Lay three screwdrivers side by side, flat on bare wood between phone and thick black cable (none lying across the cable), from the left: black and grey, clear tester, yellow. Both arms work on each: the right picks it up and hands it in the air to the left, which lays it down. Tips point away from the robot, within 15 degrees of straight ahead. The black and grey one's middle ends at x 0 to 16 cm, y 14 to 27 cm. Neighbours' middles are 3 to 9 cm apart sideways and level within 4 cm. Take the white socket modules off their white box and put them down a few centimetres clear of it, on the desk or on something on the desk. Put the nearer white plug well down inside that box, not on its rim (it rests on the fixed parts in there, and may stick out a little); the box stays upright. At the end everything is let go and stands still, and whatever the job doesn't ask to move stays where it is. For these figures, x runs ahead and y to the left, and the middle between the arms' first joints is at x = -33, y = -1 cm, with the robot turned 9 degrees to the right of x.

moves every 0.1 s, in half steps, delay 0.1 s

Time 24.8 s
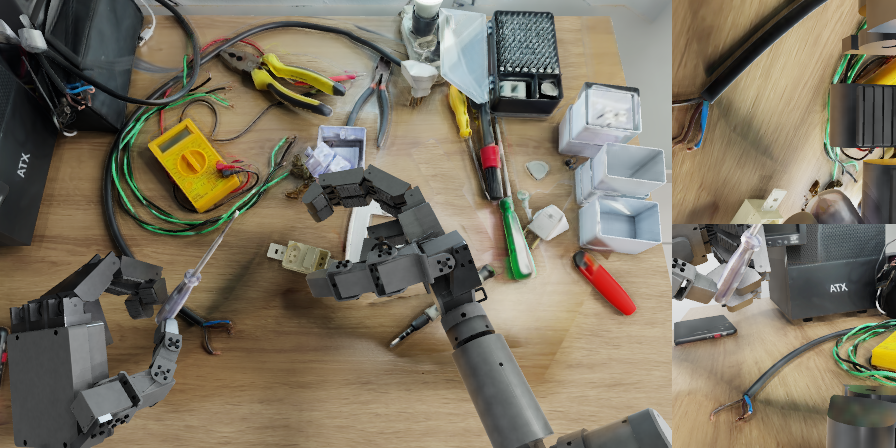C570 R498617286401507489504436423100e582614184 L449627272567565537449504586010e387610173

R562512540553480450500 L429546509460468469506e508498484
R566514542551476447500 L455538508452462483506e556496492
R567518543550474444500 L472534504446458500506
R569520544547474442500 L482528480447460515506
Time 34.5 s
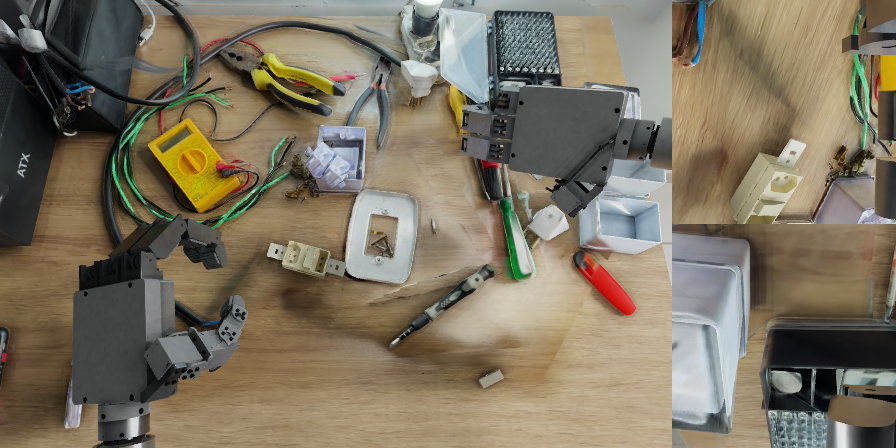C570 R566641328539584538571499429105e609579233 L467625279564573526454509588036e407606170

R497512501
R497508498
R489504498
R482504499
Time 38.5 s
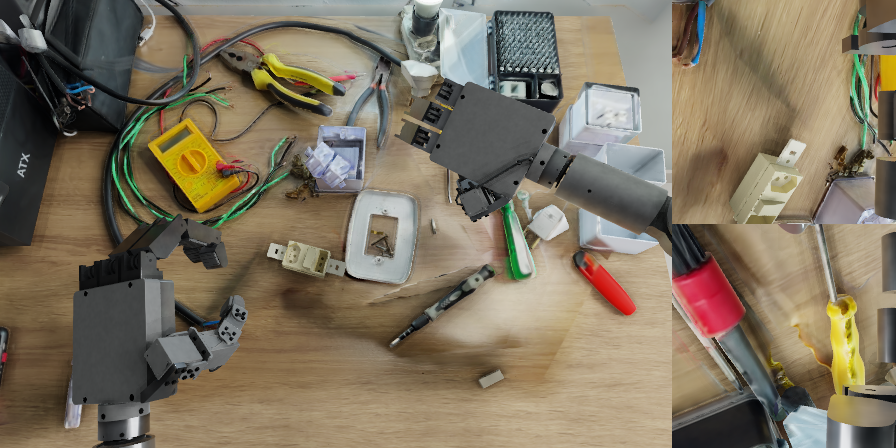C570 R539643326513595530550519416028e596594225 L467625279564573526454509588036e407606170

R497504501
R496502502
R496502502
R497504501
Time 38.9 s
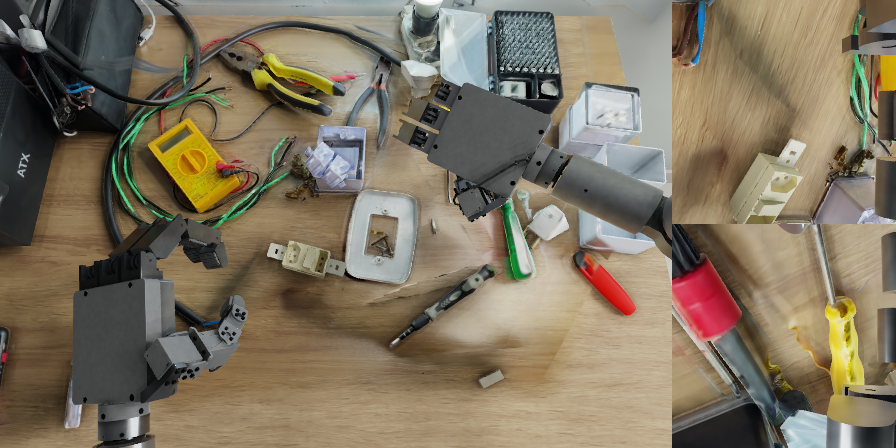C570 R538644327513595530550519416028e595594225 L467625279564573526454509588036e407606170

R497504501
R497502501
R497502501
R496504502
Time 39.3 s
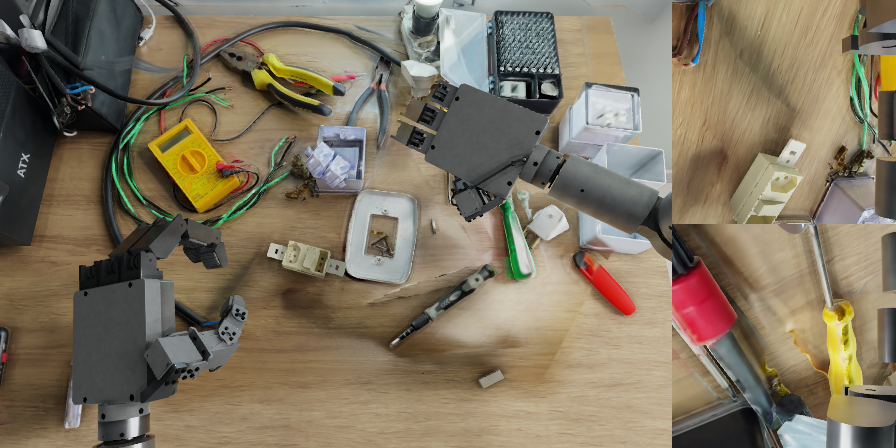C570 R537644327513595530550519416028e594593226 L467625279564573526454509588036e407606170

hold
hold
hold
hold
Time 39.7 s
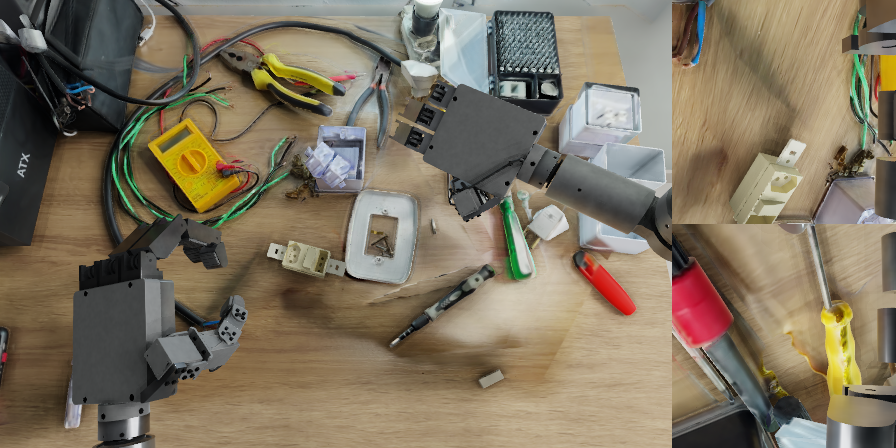C570 R537645327513595530550519416028e594593226 L467625279564573526454509588036e407606170

R504500498504496498508
R505500496509494494508
R505508496510496492509
R504514498508496491507
R502522497
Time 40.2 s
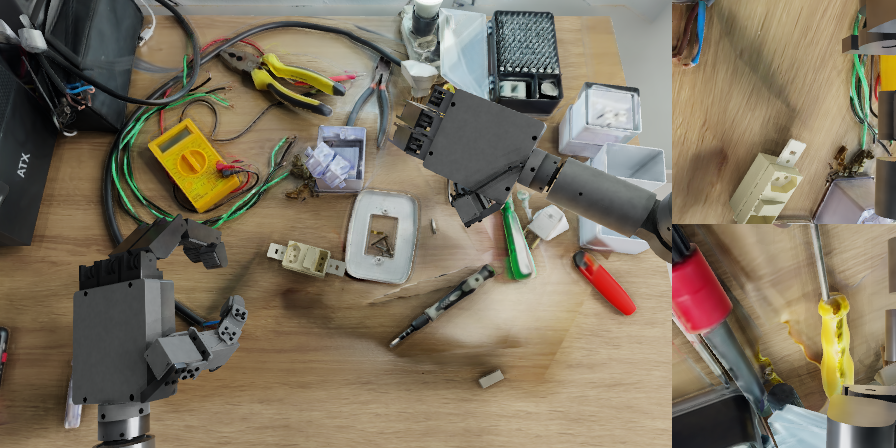C570 R538645327516592536554522419038e594594225 L467625279564573526454509588036e407606170

R501522498
R498516499
R500512500
R496510491499498502491
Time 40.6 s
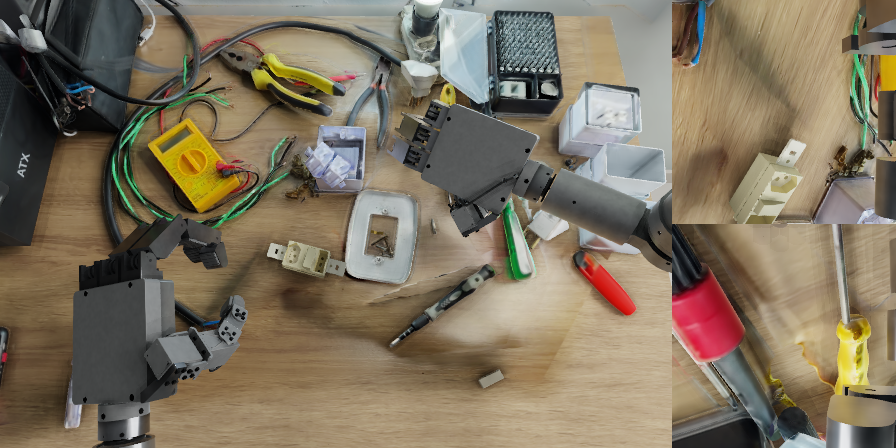C570 R538649326518591537555522419039e592594226 L467625279564573526454509588036e407606170

R492508479497496501491
R488510493497494501494
R485510510498496499493
R500500500500500500500
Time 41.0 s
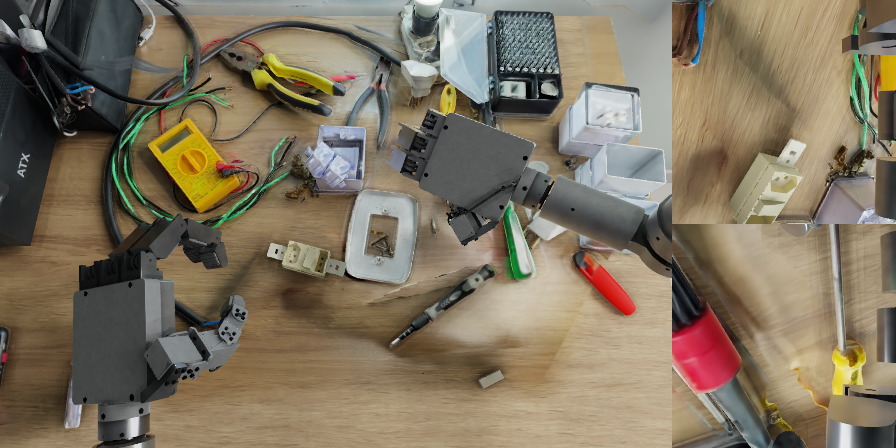C570 R536651324516592535557520420023e593594225 L467625279564573526454509588036e407606170

R500500500500500500500
R501512505503498495500
R498502503
hold
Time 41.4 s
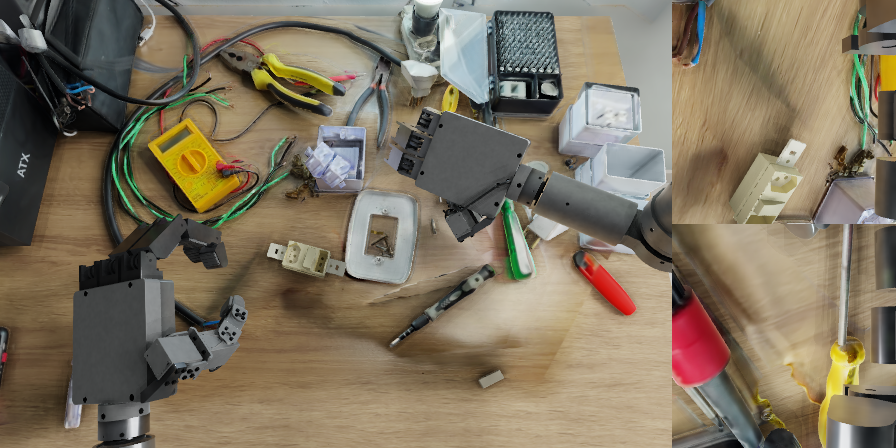C570 R536651325517592536558520421021e591592227 L467625279564573526454509588036e407606170

hold
R501500498500500500493
R503502499500500500493
R502504501500500500494
R499502502500500500494
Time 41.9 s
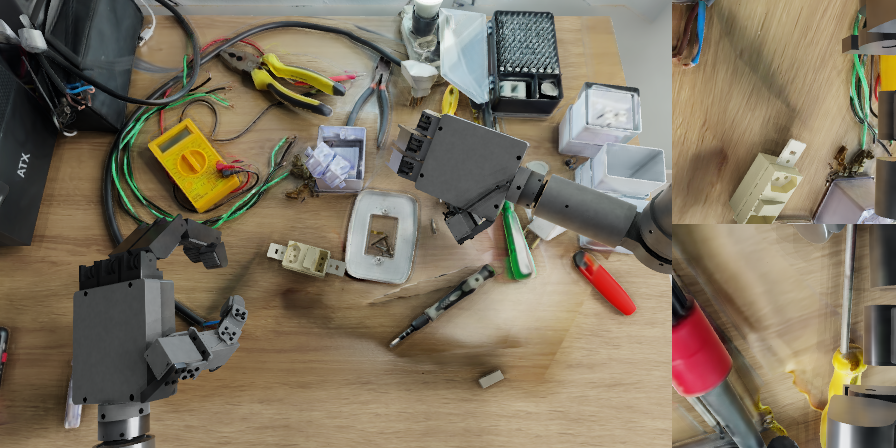C570 R536652324517592536558520421008e591593227 L467625279564573526454509588036e407606170

R499502502500500500496
hold
R499492490
R497486482
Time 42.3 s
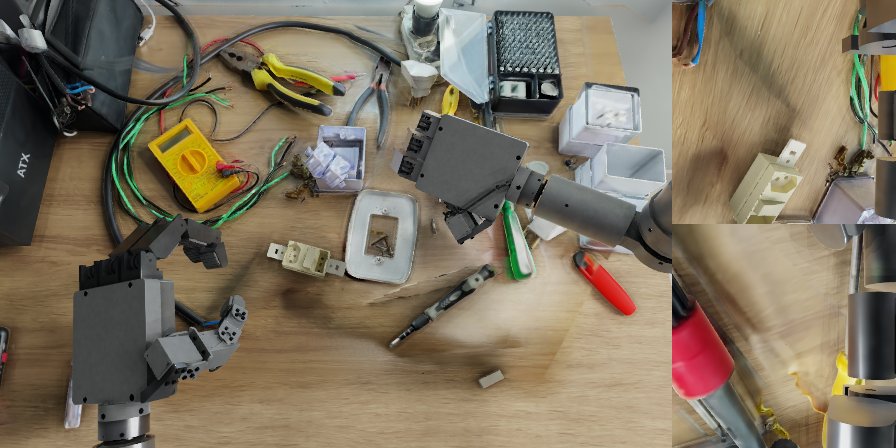C570 R536652324517592535558520421000e591593227 L467625279564573526454509588036e407606170

R499488478
R499492474
R500496481
R500500481
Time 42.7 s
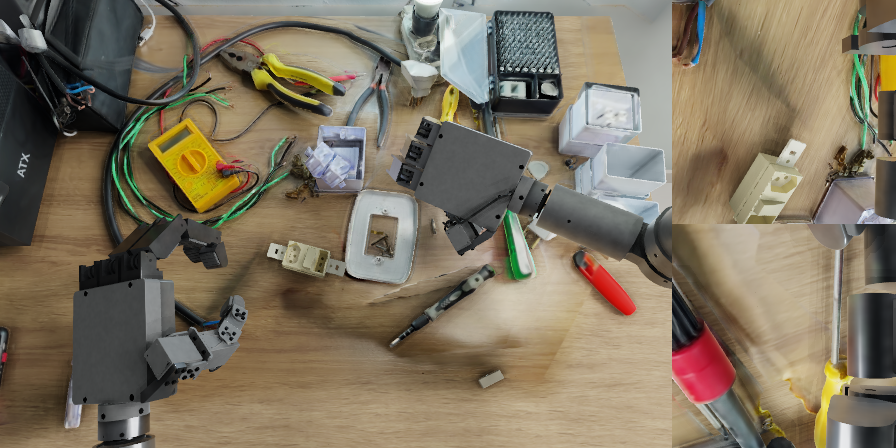C570 R535649320516592535558520421000e595597221 L467625279564573526454509588036e407606170

R498500476
R499500478
R499502478
R497502475
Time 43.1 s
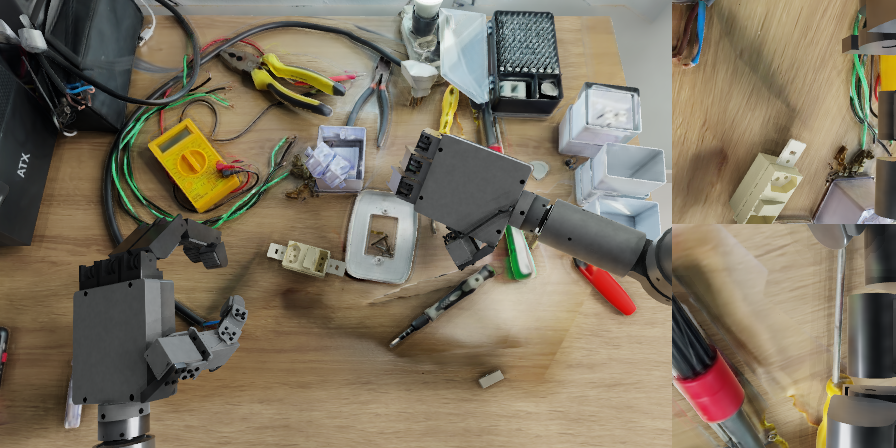C570 R535649315516592535558520421000e598600216 L467625279564573526454509588036e407606170

R500502484
R501502494500500500514
R501502498500500500512
R501498498500500500517
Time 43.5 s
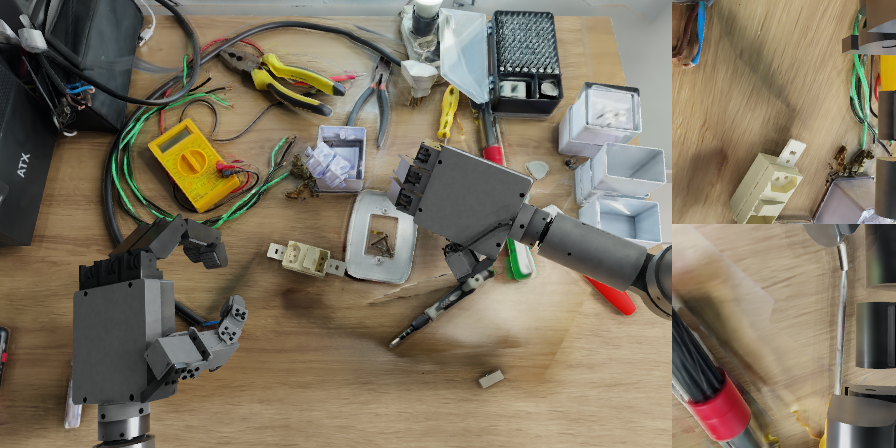C570 R534650312517592535558520421007e600601214 L467625279564573526454509588036e407606170

R502494497500500500511
R503484499501500498511
R503476502501500498508
R505476503
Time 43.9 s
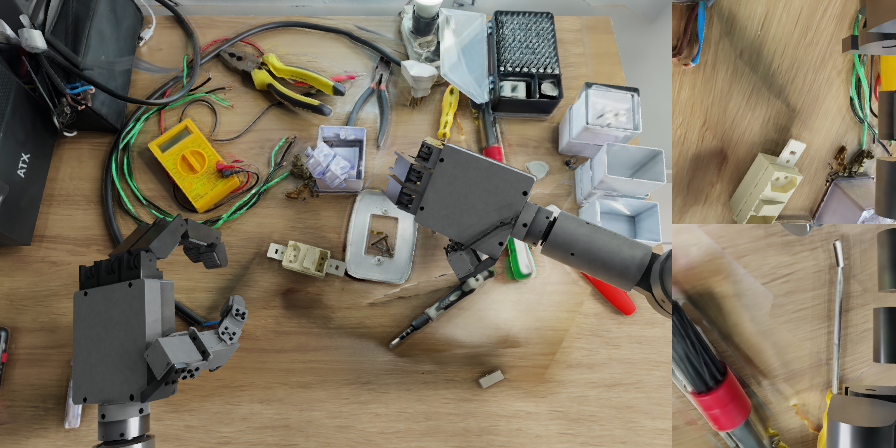C570 R534647312517592535557520421025e601601214 L467625279564573526454509588036e407606170

R506484513507498492500
R504492524512496488500
R503494525512496488500
R503494518508496491500
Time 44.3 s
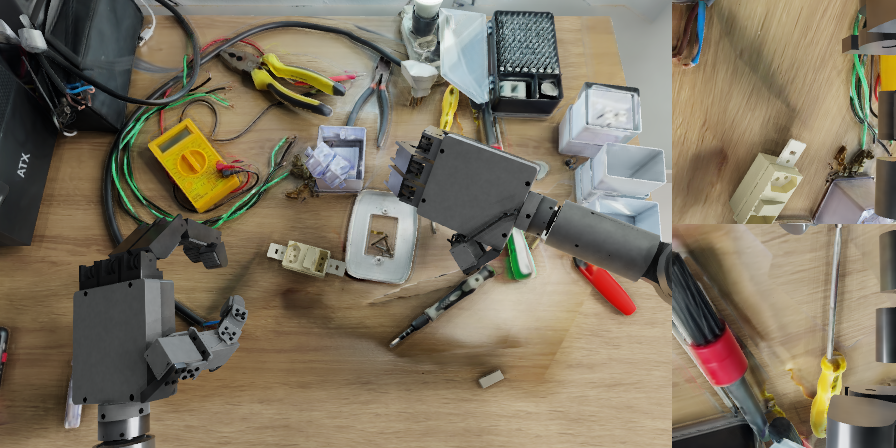C570 R536644315521589541560521423027e603599216 L467625279564573526454509588036e407606170

R504496516508496491500
R503498518508498491500
R501500517507498492500
R501500517507498492500
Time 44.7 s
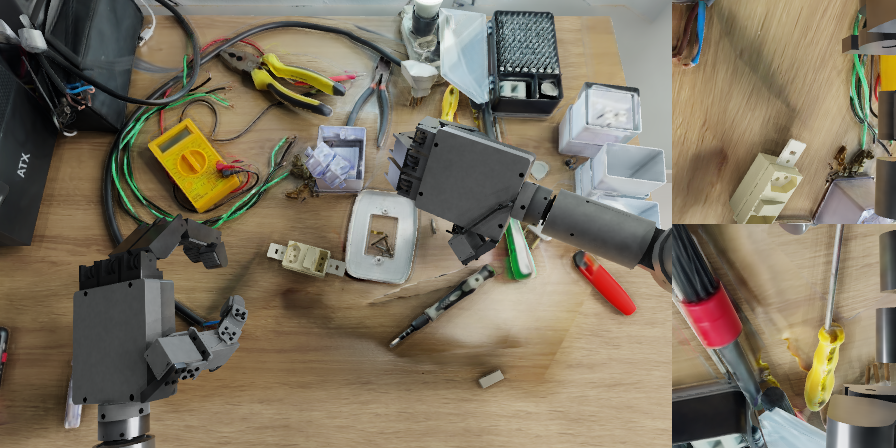C570 R536644319526585546563521426027e602598218 L467625279564573526454509588036e407606170

R500500507505498496500
R502498508505498496500
R501500510503498495500
R502498513506498494500
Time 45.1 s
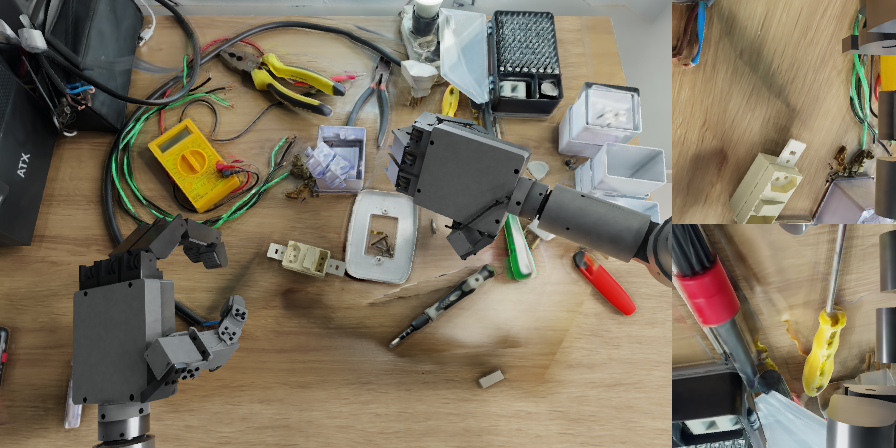C570 R537644322529582550565521427027e601597220 L467625279564573526454509588036e407606170

R500498512506498494500
R500500507503498495500
R502500508
R502500508504500498500
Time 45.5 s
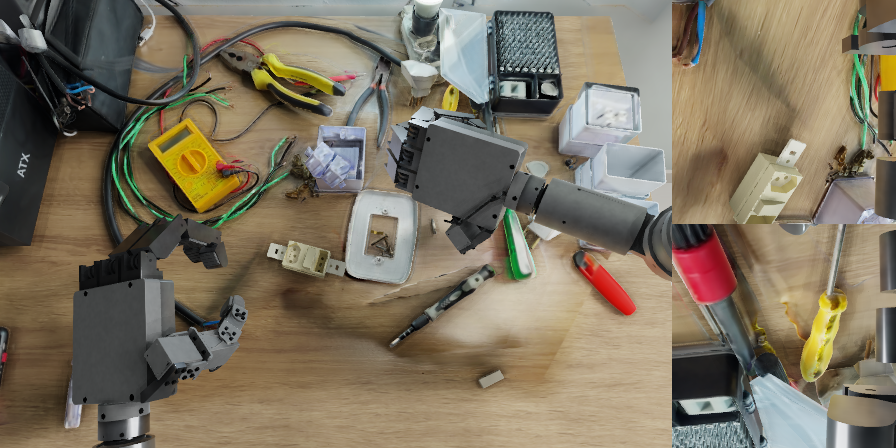C570 R537643324532579553567521429027e600596222 L467625279564573526454509588036e407606170

R500498504
R501500503502498497500
R501500505
R501500505504500498500
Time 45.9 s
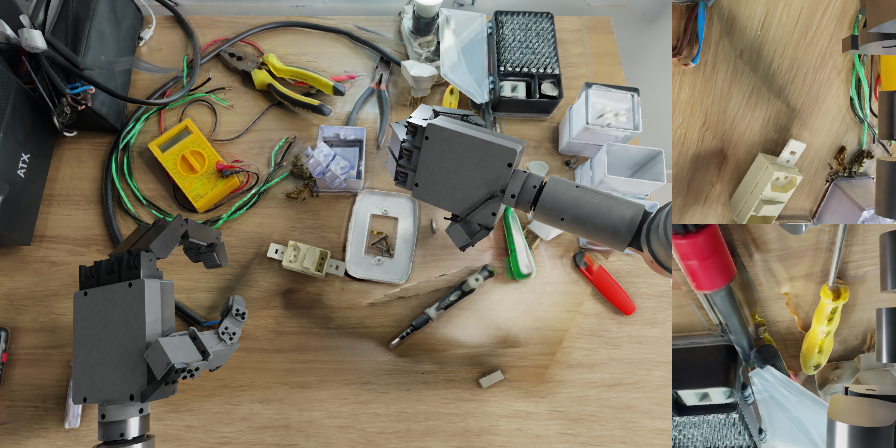C570 R537643325533577555568521430027e599596222 L467625279564573526454509588036e407606170

R501500505
R501500505501498498500
R500498504502498497500
R500498504
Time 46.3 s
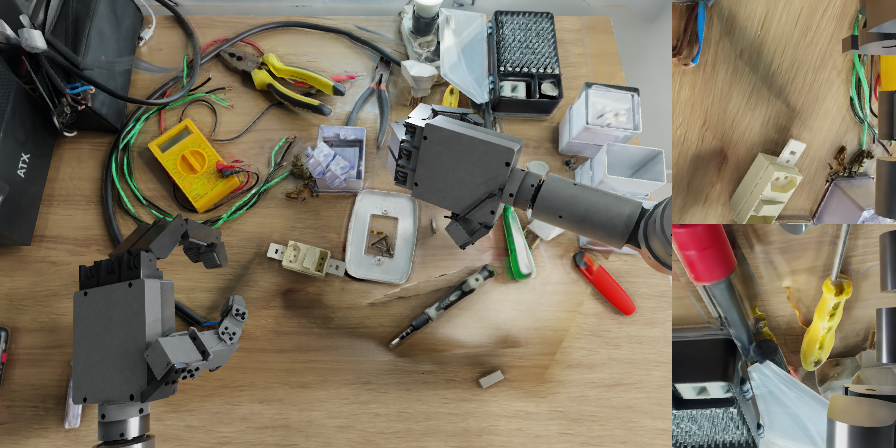C570 R537644326534575556569521431027e598595223 L467625279564573526454509588036e407606170

R502500504
R500500504502500497500
R500500504
R501500503504498498500
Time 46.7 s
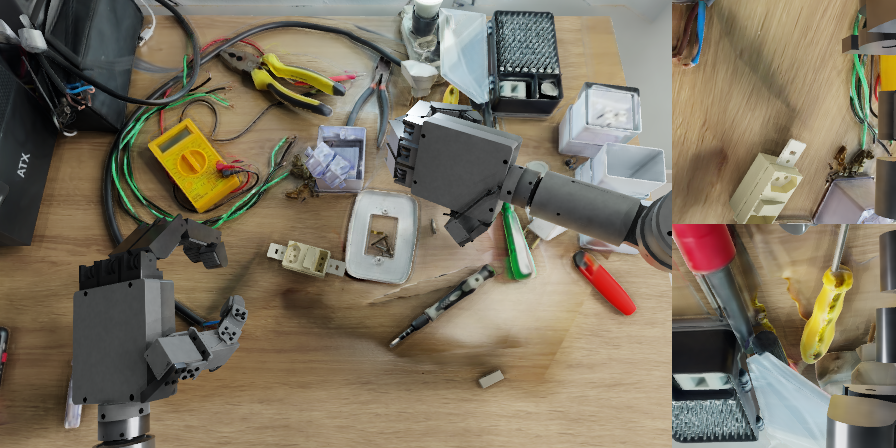C570 R537643327535574557569521431027e598595224 L467625279564573526454509588036e407606170

R502500504
R502500504
hold
hold
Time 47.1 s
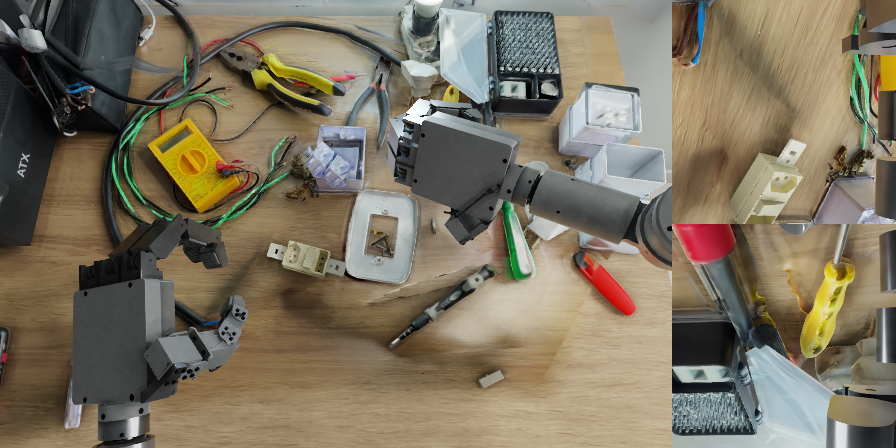C570 R538643328536573559570521432027e598594224 L467625279564573526454509588036e407606170

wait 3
R498502499494504506500
R498504496487506513500
R499504495477512526500
R498504492472516535500
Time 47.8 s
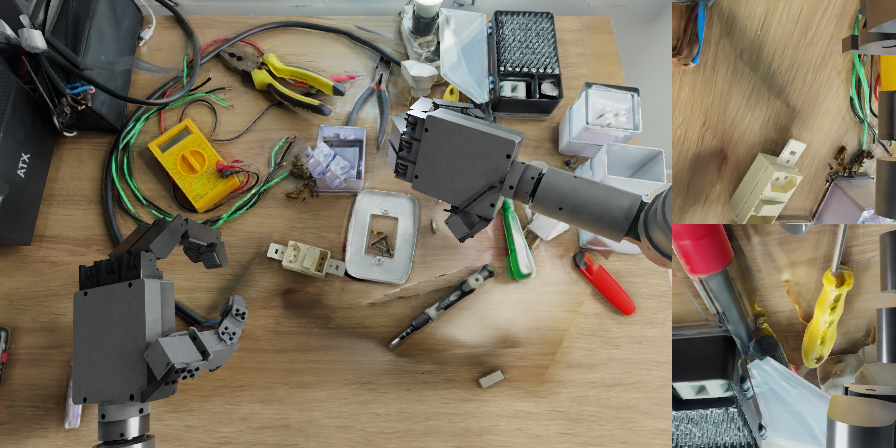C570 R537644328532579552566521428027e597594224 L467625279564573526454509588036e407606170

R499506495475512529500
R498506496479510523500
R497516498490506513500
R498530499
